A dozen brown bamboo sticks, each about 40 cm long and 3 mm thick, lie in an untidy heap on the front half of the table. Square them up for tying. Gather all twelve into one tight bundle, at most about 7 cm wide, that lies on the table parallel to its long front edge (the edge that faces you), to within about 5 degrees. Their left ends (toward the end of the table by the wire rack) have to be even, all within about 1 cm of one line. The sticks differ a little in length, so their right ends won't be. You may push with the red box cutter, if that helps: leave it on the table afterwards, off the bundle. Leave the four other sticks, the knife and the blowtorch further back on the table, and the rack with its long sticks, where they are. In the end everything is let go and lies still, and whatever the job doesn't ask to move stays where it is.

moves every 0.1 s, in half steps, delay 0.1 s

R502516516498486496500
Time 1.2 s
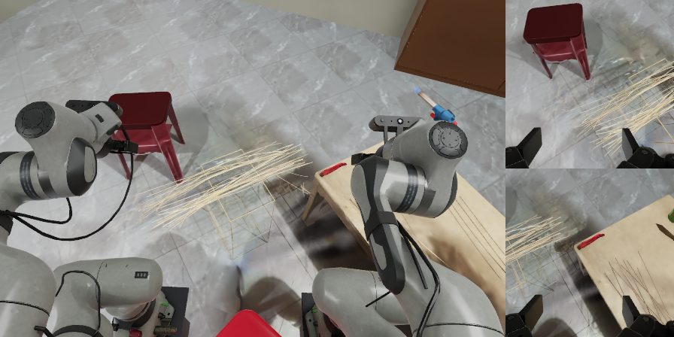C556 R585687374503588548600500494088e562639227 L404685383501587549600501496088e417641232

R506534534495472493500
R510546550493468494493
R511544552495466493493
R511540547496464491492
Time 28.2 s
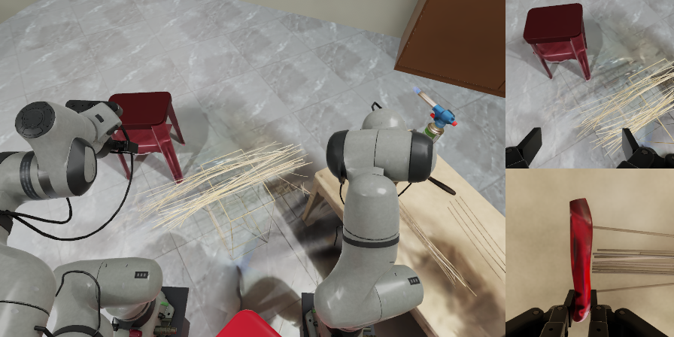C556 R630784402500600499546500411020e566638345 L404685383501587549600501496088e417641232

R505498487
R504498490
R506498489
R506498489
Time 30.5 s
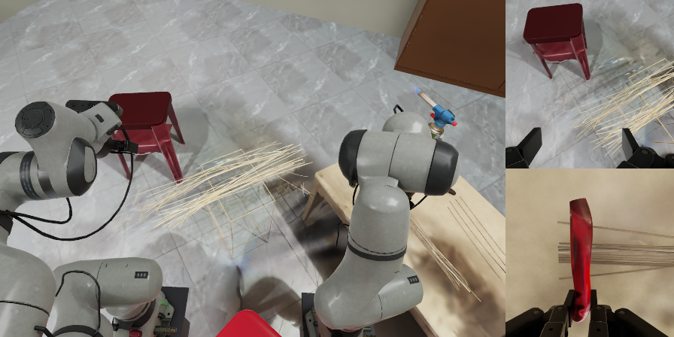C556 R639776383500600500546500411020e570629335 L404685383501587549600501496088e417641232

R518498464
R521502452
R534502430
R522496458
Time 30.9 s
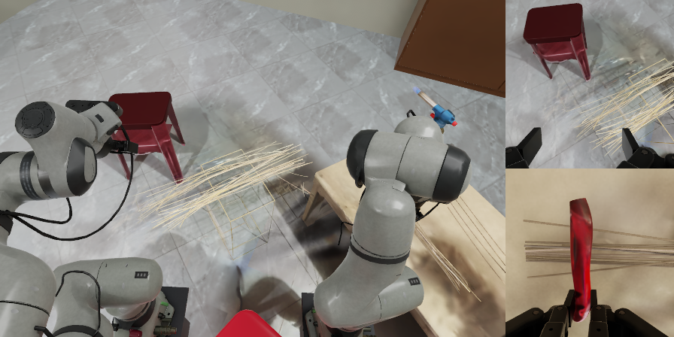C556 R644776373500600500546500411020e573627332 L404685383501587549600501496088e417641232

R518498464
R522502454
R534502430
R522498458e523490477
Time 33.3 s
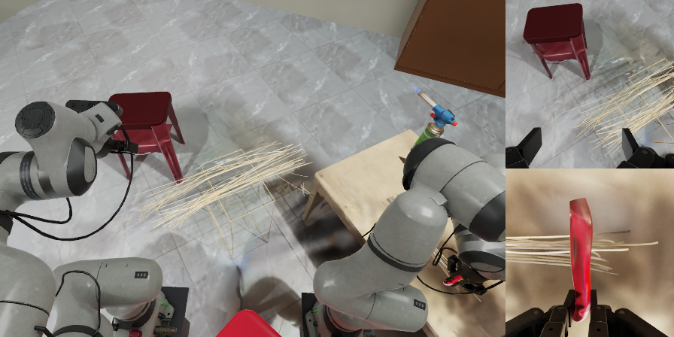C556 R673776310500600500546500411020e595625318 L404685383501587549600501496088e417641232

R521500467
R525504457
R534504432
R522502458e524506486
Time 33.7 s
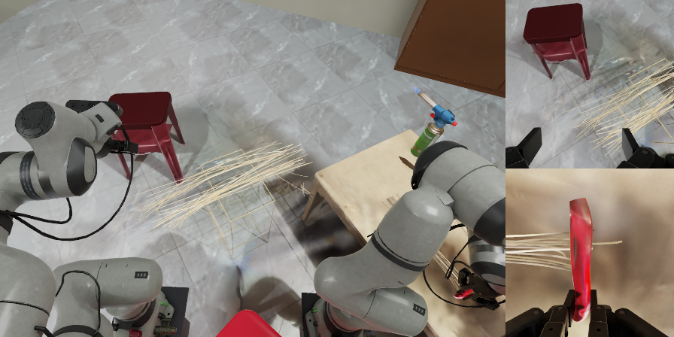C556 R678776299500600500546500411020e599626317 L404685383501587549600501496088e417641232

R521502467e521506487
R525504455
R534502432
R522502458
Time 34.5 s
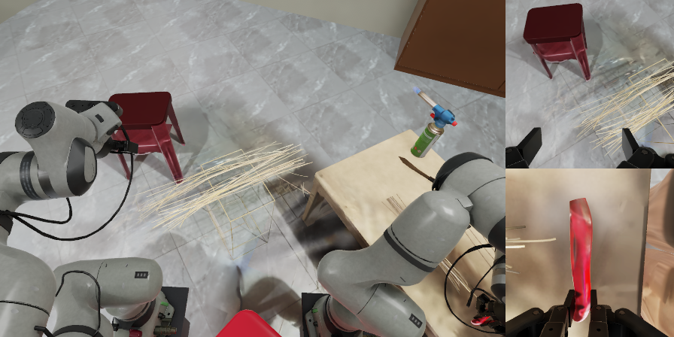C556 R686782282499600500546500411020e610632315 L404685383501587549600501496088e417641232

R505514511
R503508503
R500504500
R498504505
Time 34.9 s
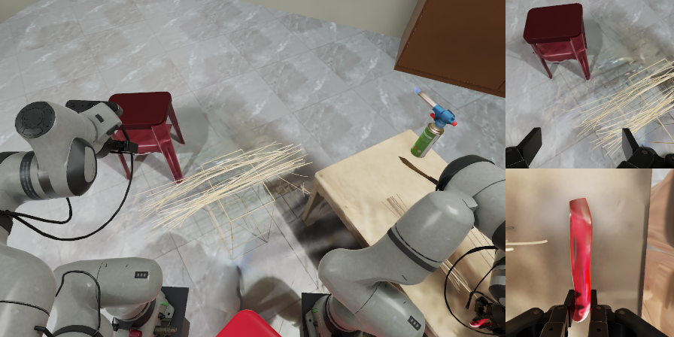C556 R686784284500600500546500411020e613634315 L404685383501587549600501496088e417641232

R493504514
R490504522
R482504534
R477504538
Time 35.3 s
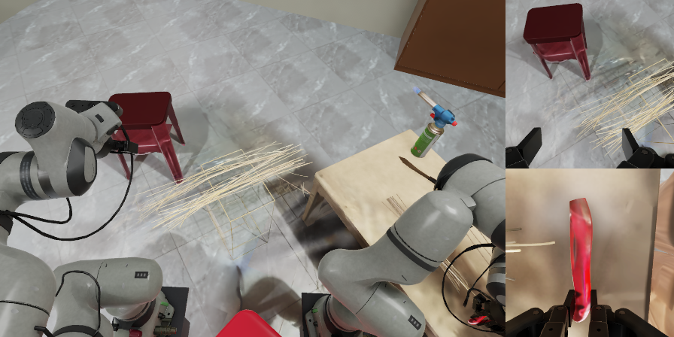C556 R685784287500600500547500412020e612633316 L404685383501587549600501496088e417641232

R474504541
R476502540
R478502540
R477502538
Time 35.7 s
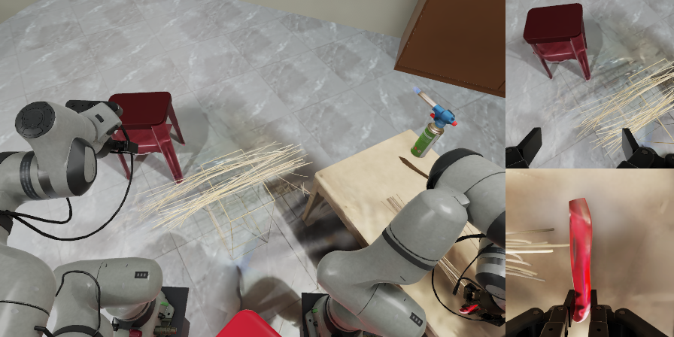C556 R680784296500600500547500412020e608631318 L404685383501587549600501496088e417641232

R477502538
R477502538
R479502539
R479502537
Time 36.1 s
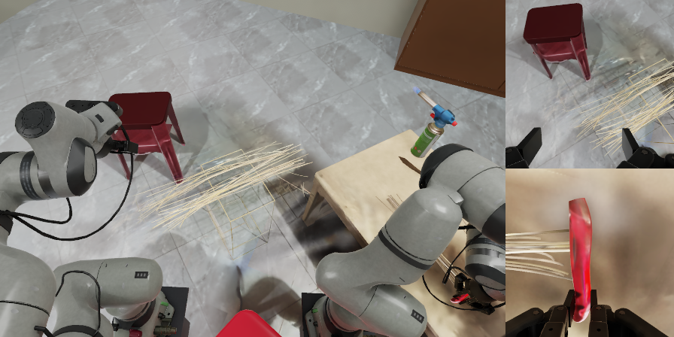C556 R677784303500600500547500412020e604630319 L404685383501587549600501496088e417641232

R486500523
R492500508
R499498498
R500494500
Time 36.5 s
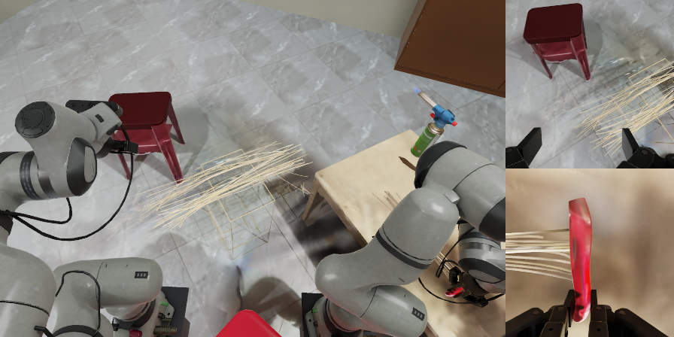C556 R674784307500600500546500411020e602629320 L404685383501587549600501496088e417641232

R495494513
R488496522
R485500526
R488500522
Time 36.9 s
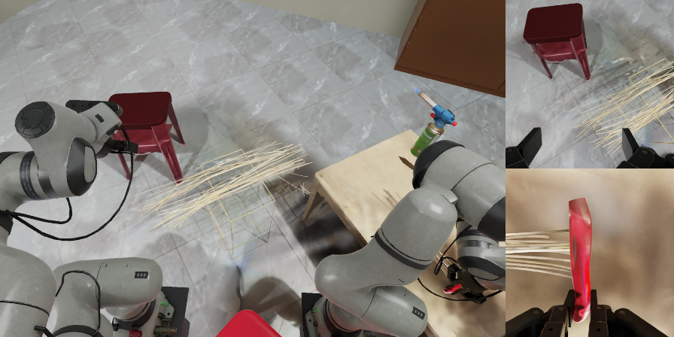C556 R673783310500600500547500411020e601629320 L404685383501587549600501496088e417641232

R492500512
R496500502e501496491
R508498482e510498487
R516498470
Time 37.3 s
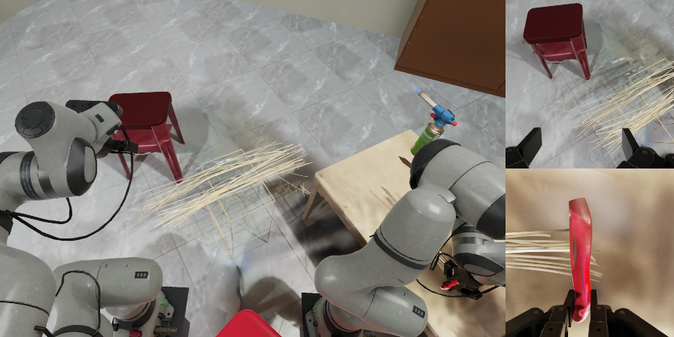C556 R672783311500600500546500411020e600628320 L404685383501587549600501496088e417641232

R515500474
R512500482
R509502485
R510502483
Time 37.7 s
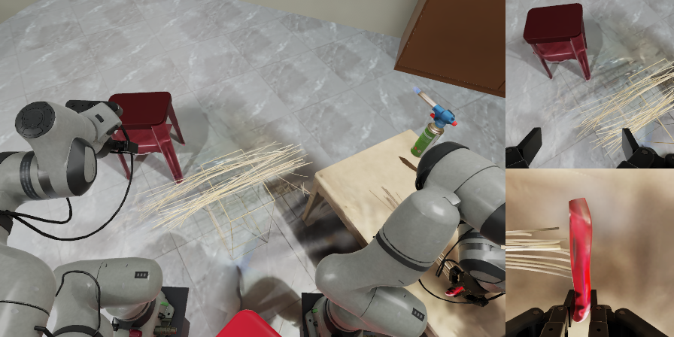C556 R674783307500600500546500411020e602628319 L404685383501587549600501496088e417641232

R509502485
R508502488
R508502488
R510502487
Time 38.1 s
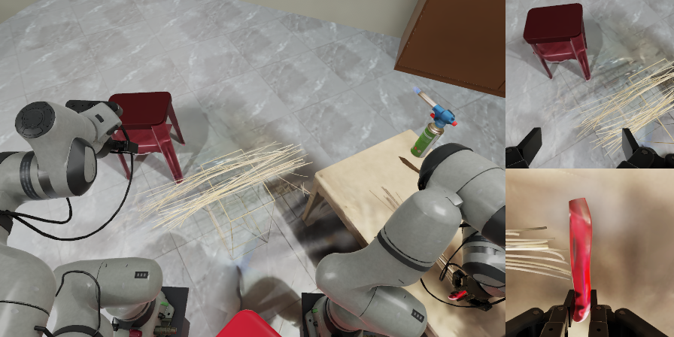C556 R676783304500600500546500411020e603629318 L404685383501587549600501496088e417641232

R507502491
R503502497
hold
hold
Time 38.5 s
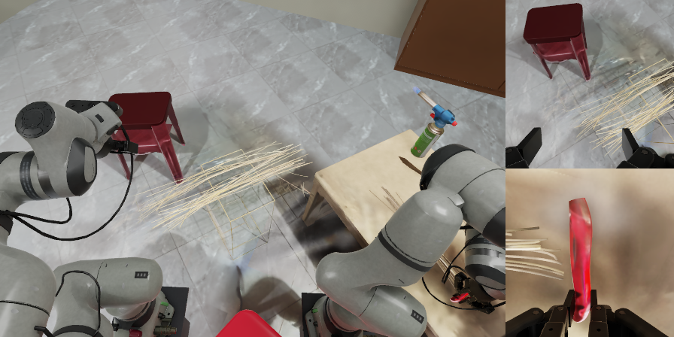C556 R676783303500600500546500411020e604629318 L404685383501587549600501496088e417641232

hold
R502496499
R502490499
R500476500
R498466501
R488470514500484500490
R482478525500468500490
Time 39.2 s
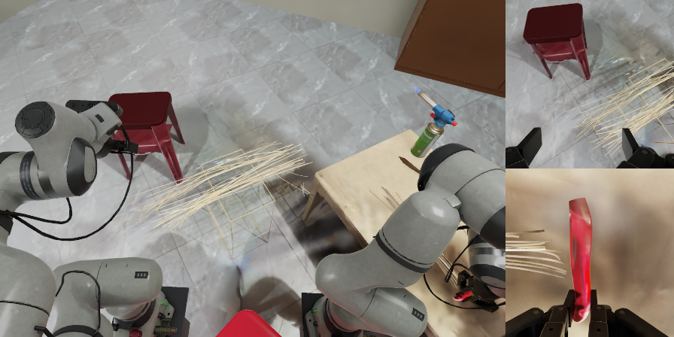C556 R677779303500600500549500413020e601627316 L404685383501587549600501496088e417641232

R480488534500464500490
R481488532500464500490
R480494530500464500490
R480496534500464500490
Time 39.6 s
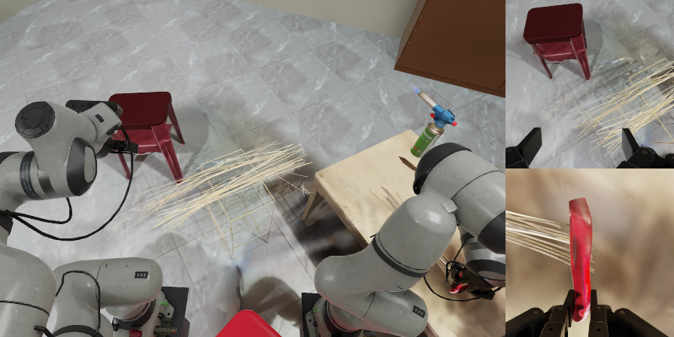C556 R673776310499600500571501429020e597624314 L404685383501587549600501496088e417641232

R480500534499464498490
R482500534499464498490
R482500534500464500490
R482498534500464500490
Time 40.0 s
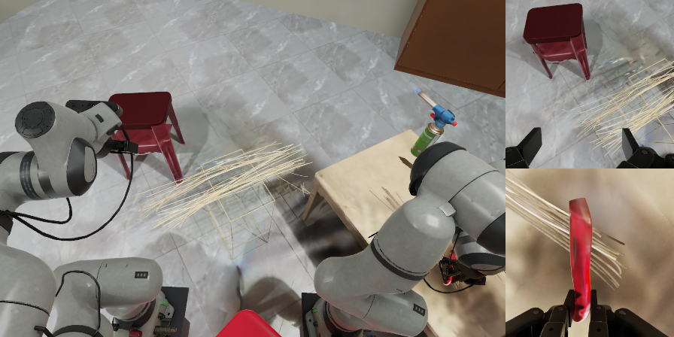C556 R669776318500600500588500452020e594623313 L404685383501587549600501496088e417641232

R482498536500464500490
R480500534502464499490
R482500534502464499490
R483500533499464498490
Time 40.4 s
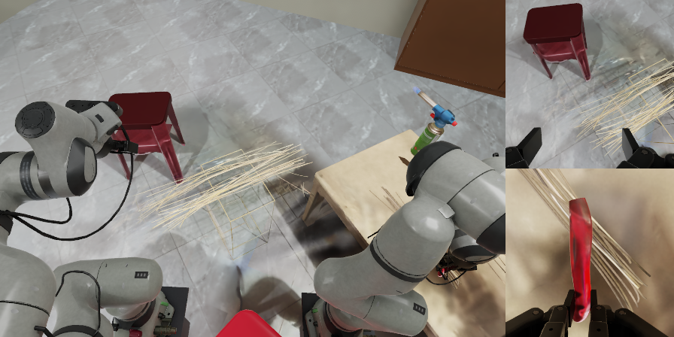C556 R664776327500600500598500482020e592622313 L404685383501587549600501496088e417641232

R482498534499464498490
R480500536500464500490
R482500534500464500490
R483498533500464500490
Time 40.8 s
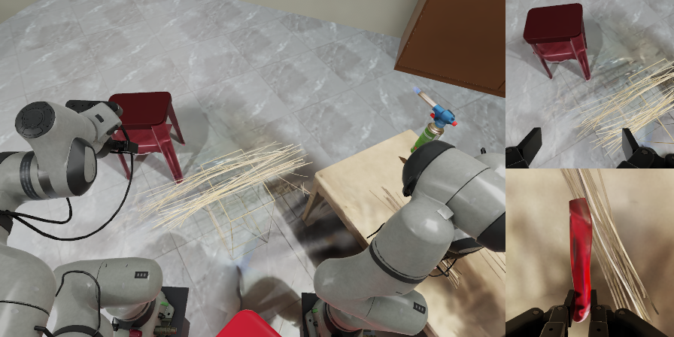C556 R661777334500600499600500506020e591621313 L404685383501587549600501496088e417641232

R484502535502464499490
R483504533502464499490
R487518525500464500490
R489530520499464498490
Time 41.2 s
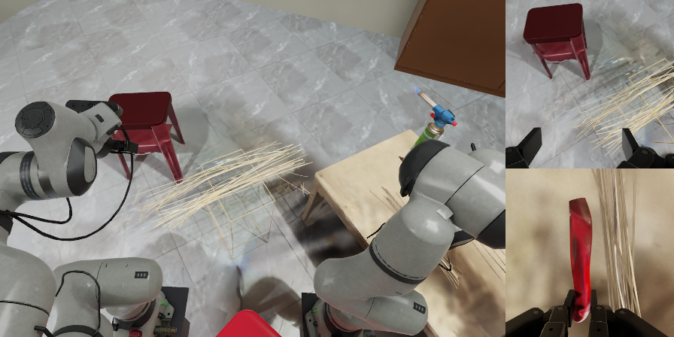C556 R657778342500600500593500537020e591622315 L404685383501587549600501496088e417641232

R499534509499478498490
R502528504502490499490
R504514500
R503508501
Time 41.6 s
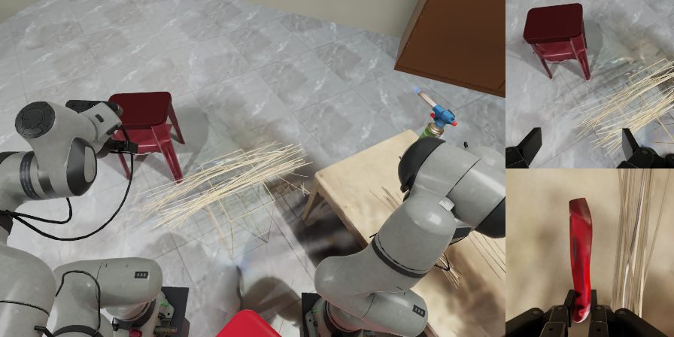C556 R656784343500600500588500547020e593625320 L404685383501587549600501496088e417641232

R501504502
R501504502
R507502501
R510502504
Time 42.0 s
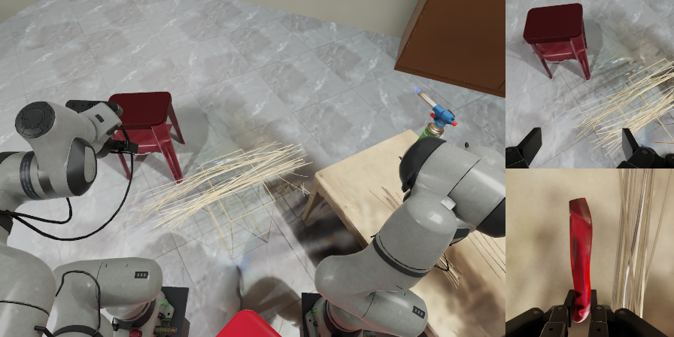C556 R656784343500600500588500547020e594626320 L404685383501587549600501496088e417641232

R516504506
R519504509
R524504512
R528504514
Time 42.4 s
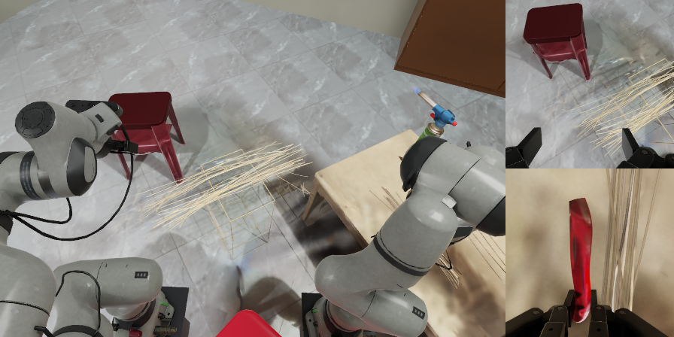C556 R660784345501600500588499547020e596627322 L404685383501587549600501496088e417641232

R530504514
R529504512
R524504510
R513504505
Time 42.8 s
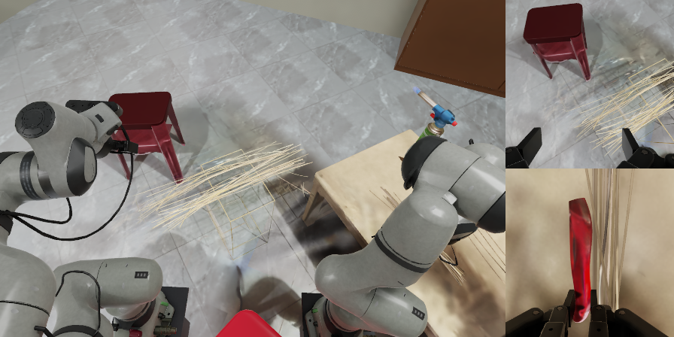C556 R666784348500600500588499547020e597629323 L404685383501587549600501496088e417641232

R510504504
R513504505
R516504506
R515504505
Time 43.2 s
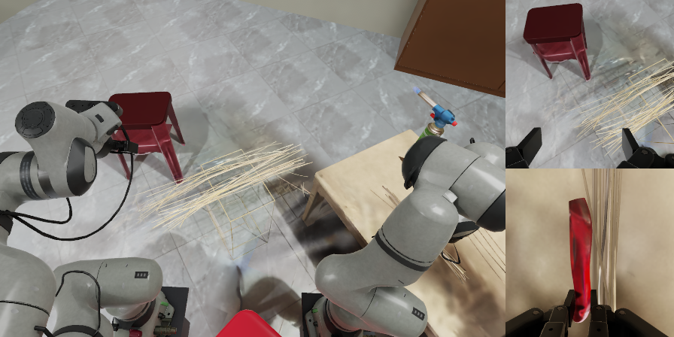C556 R668784349500600500588499547020e598630324 L404685383501587549600501496088e417641232

R515504505
R515504505
R507504501
R502504499
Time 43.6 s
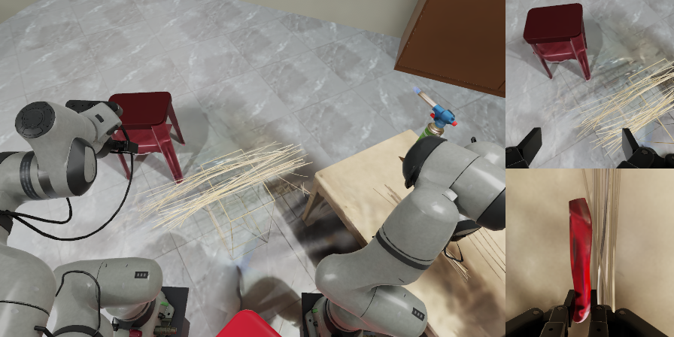C556 R670784350500600501588499547020e599631325 L404685383501587549600501496088e417641232

R501504497
R501504497e508500492
R501504497
R499504498
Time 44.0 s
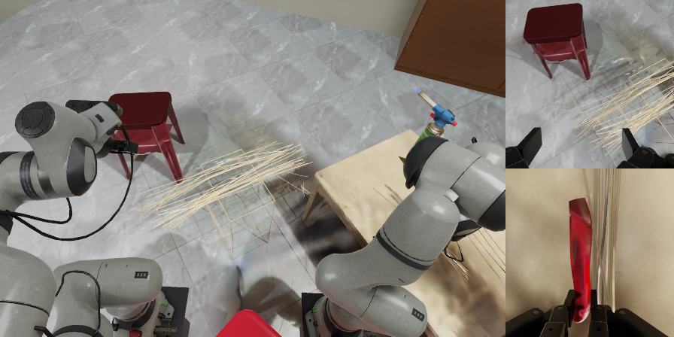C556 R670784350500600500588500548020e600631325 L404685383501587549600501496088e417641232

R499504498
R499504498
R496498495
R491494493
R488480492
R491466493
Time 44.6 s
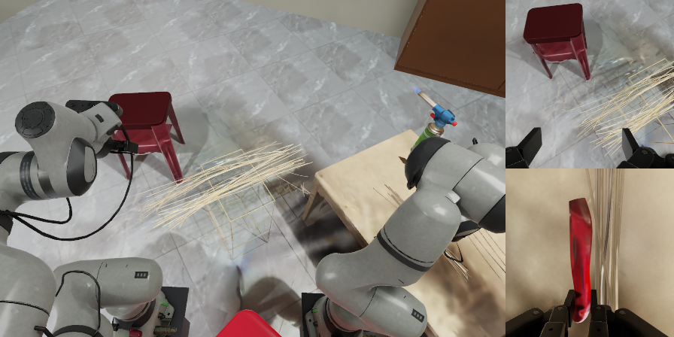C556 R669783349500600500588500548020e598629323 L404685383501587549600501496088e417641232

R479460517
R465462536
R468474537
R469488535
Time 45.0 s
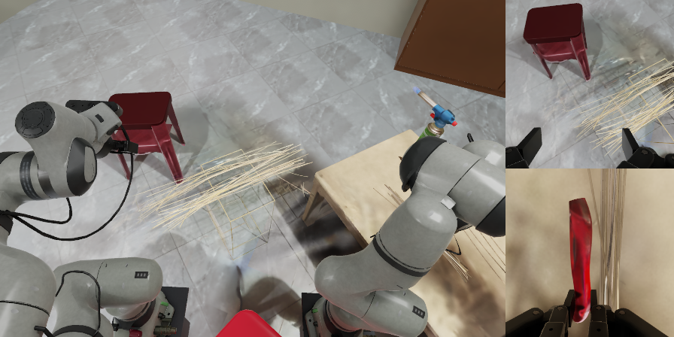C556 R664777355500600501588500548020e594626321 L404685383501587549600501496088e417641232

R468498537
R456498555
R473498533
R479496528
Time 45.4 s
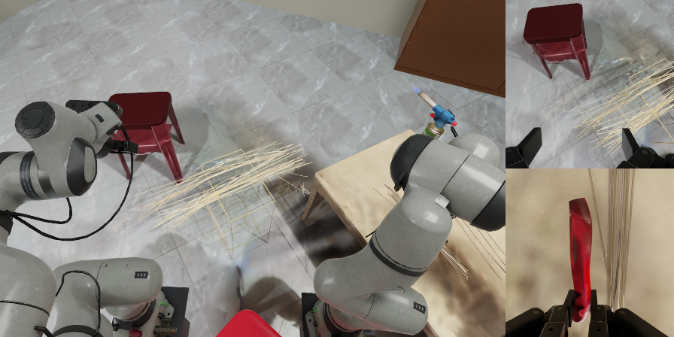C556 R656776365500600500588500548020e589625322 L404685383501587549600501496088e417641232

R472498538
R454498560
R472500536
R480500526
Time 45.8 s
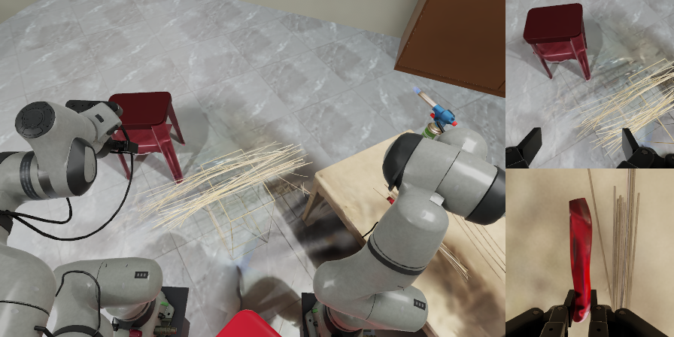C556 R649776374500600500588500548020e587625324 L404685383501587549600501496088e417641232

R474498537498502501490
R454498560
R473502535
R480502526
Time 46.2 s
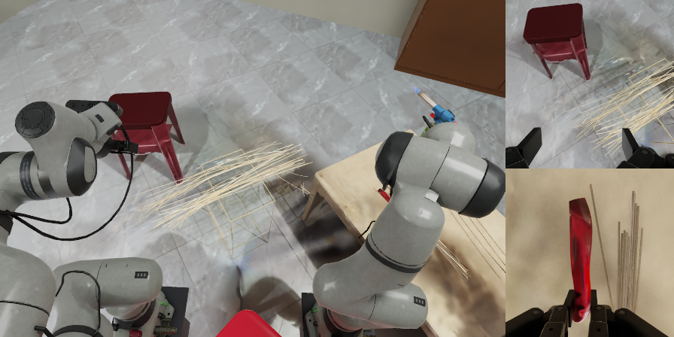C556 R642776383500600500588500547020e584626327 L404685383501587549600501496088e417641232

R475498539
R454498562
R473502535
R481502527
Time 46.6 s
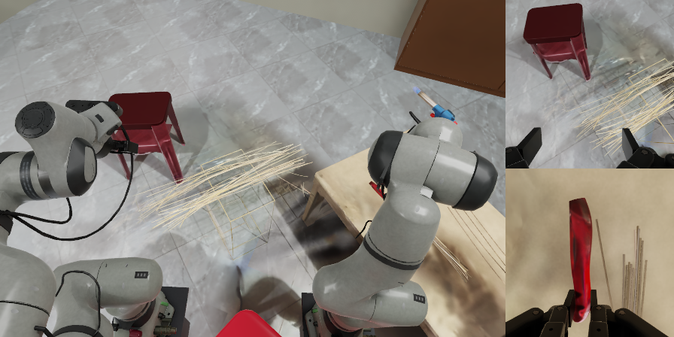C556 R635776392500600500588500547020e581627330 L404685383501587549600501496088e417641232

R473498539
R454500560
R473504535
R490518517499502498490
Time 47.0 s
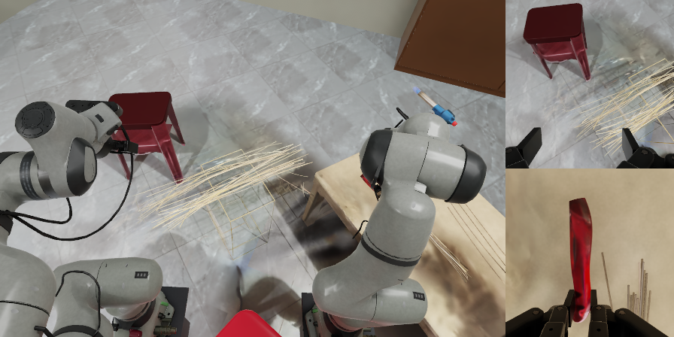C556 R628777401500600500588500547020e579629334 L404685383501587549600501496088e417641232

R488530522
R482536525
R494532511
R509512496
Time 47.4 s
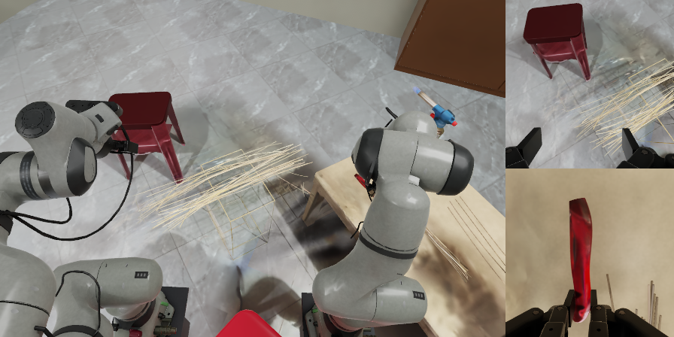C556 R626783403501600499589500546020e579633338 L404685383501587549600501496088e417641232

R504504500
R502504506
R507506506e513504501
R518504508
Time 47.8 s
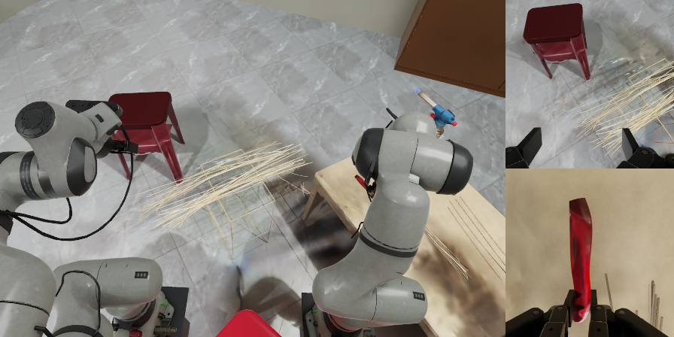C556 R626784403500600499589500547020e580634339 L404685383501587549600501496088e417641232

R524500510
R525500513
R524500516
R528500514
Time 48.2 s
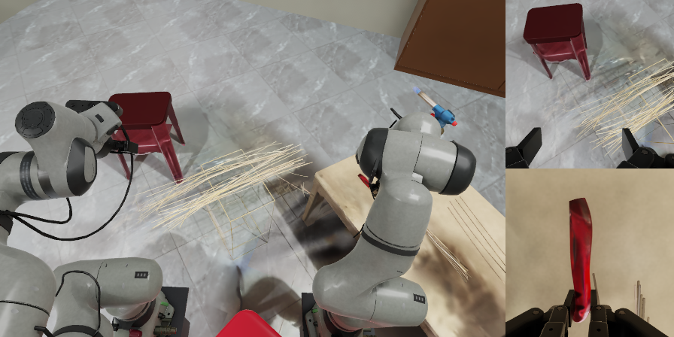C556 R631784406501600500589500546020e583635340 L404685383501587549600501496088e417641232

R529498512
R524498512
R520500511
R516500508
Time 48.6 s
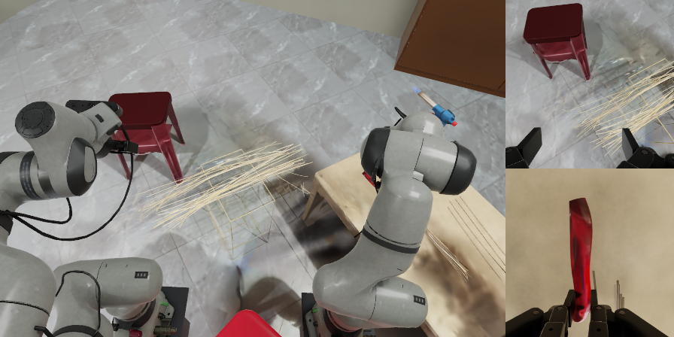C556 R636784408500600500589500546020e584637342 L404685383501587549600501496088e417641232

R510500504
R510498504
R513500505
R516500506
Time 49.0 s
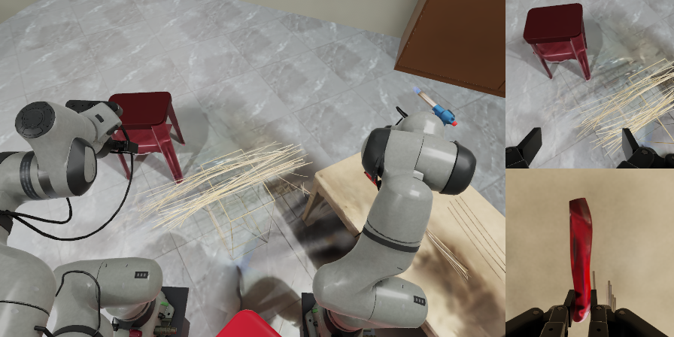C556 R638784410500600500589500546020e585638343 L404685383501587549600501496088e417641232

R516500506
R509498505
R504500500
hold
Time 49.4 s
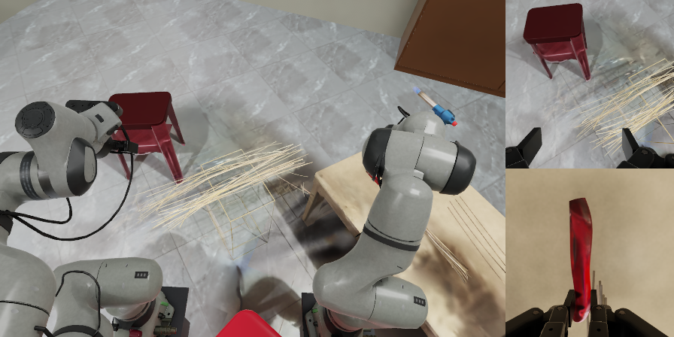C556 R640784411500600500589500546020e586639343 L404685383501587549600501496088e417641232

hold
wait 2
R497494497
R492488497
R490476496
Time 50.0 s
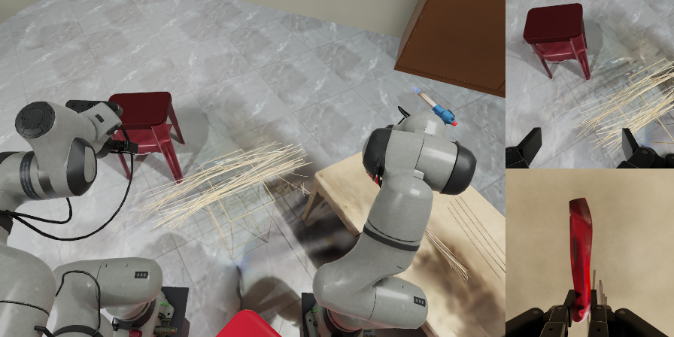C556 R639784410500600500588500547020e586638342 L404685383501587549600501496088e417641232

R491466495
R492472497500516500490
R490482502500532500490
R490490506498536501490
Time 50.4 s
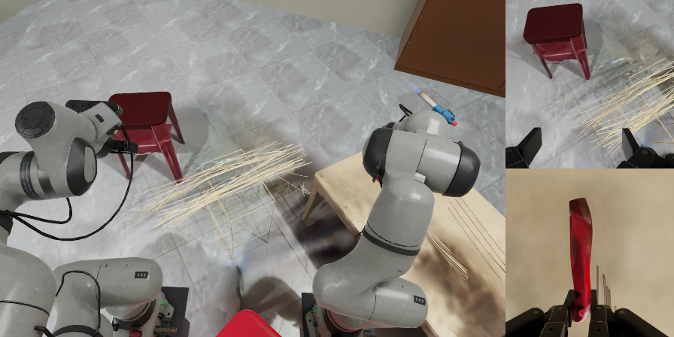C556 R638778410500600500593500536020e584636340 L404685383501587549600501496088e417641232

R489488509498536501490
R492488512500534500490
R489492511500534500490
R487494510500536500490
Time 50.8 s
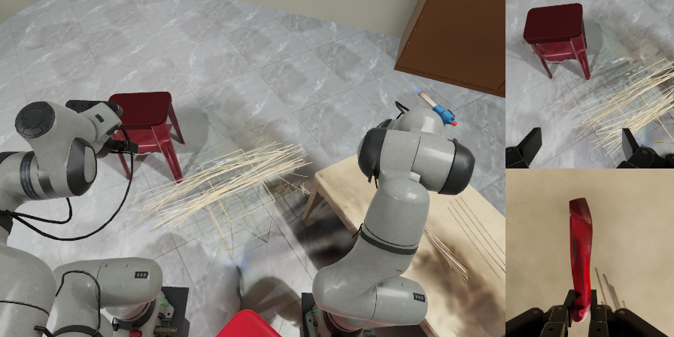C556 R636777412500600500599500512020e582635340 L404685383501587549600501496088e417641232

R488494512500534500490
R488496514500534500490
R488498514498536501490
R488498514498536501490
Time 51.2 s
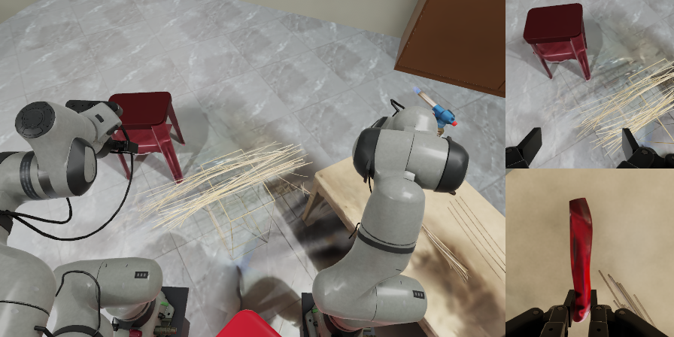C556 R633776415499600500598501482020e579636341 L404685383501587549600501496088e417641232

R488500514500536500490
R489500511499534498490
R489502511499534498490
R488504514500536500490
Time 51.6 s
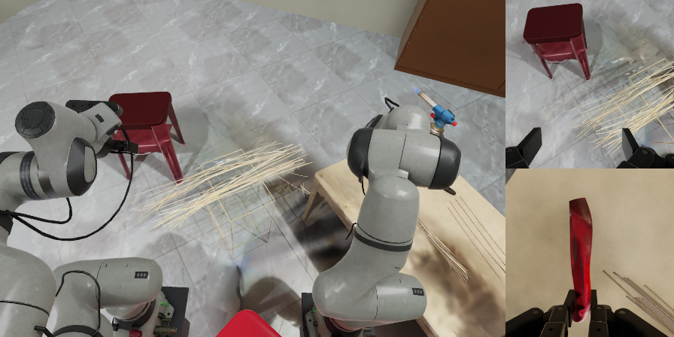C556 R630776417500600500590500456020e576637343 L404685383501587549600501496088e417641232

R488506514500536500490
R492508512498534501490
R491510510498534501490
R493512509500536500490
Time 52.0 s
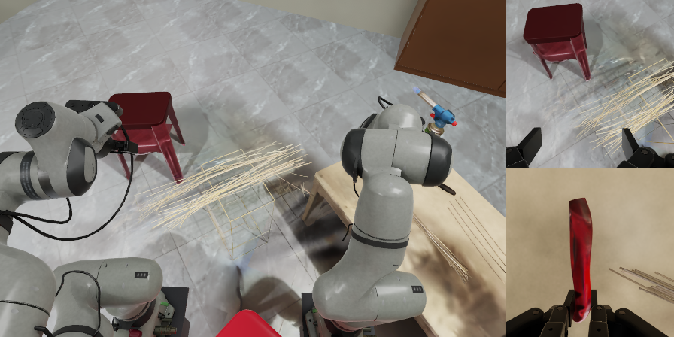C556 R628777419499600500577500436020e574638345 L404685383501587549600501496088e417641232

R496514506500536500490
R496516506500534500490
R500516504500534500490
R502516504499528498490
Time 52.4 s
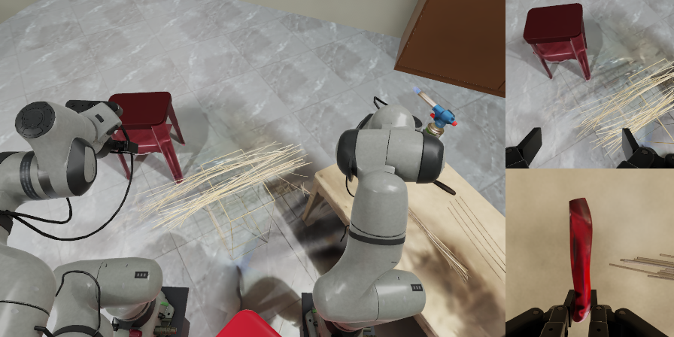C556 R627781420498600500557501418020e572641347 L404685383501587549600501496088e417641232

R499516503499522498490
R499512503500512500490e504504505
R501506502e509500501
R506500498
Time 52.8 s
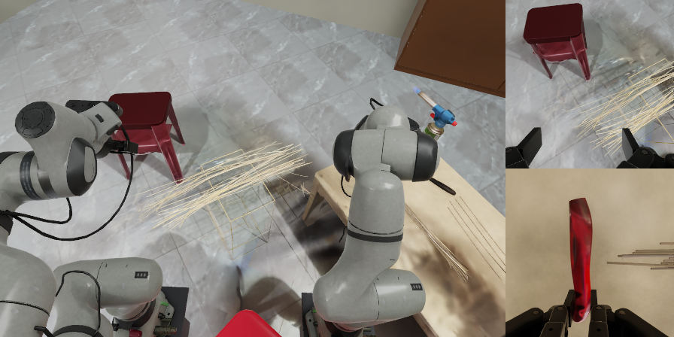C556 R627784420499600500546500411020e572643349 L404685383501587549600501496088e417641232

R504500494
R505500487
R509500481
R515498468
